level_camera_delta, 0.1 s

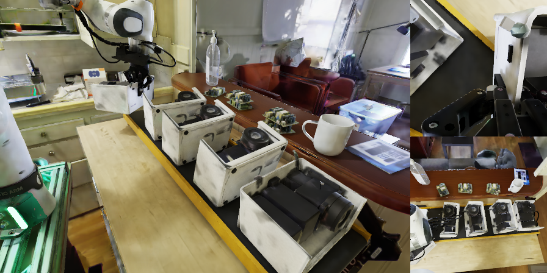R -274 304 908, -15 99 1, -96 -15 25, 8. Camera 496, 2 49 87, 100 -3 0

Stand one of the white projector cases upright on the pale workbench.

R462508506503458502492
